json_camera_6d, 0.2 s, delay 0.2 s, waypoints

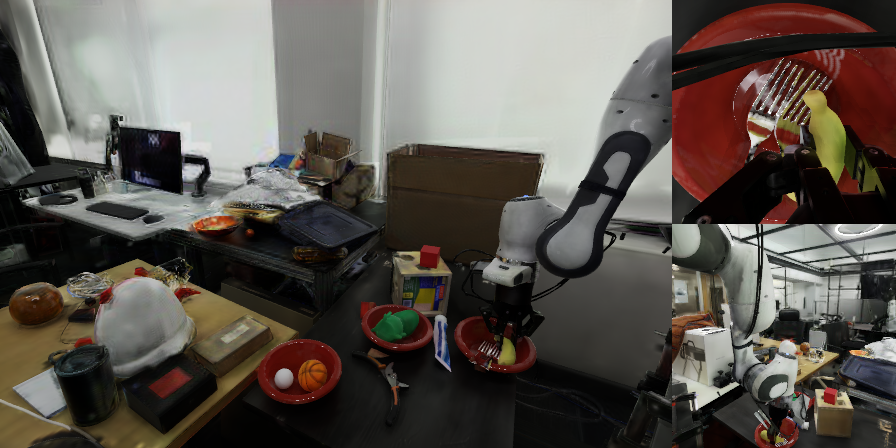R 398 282 786, -1 98 22, 98 5 -17, 26. Camera 586, 0 -94 -35
{"arm": {"position": [0.398, 0.282, 0.786], "rotation": [0.174, -0.213, 0.962, 0.985, 0.052, -0.166], "gripper": 0.026}}

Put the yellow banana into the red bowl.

{"arm": {"position": [0.391, 0.287, 0.804], "rotation": [0.154, -0.230, 0.961, 0.988, 0.057, -0.145], "gripper": 0.000}}
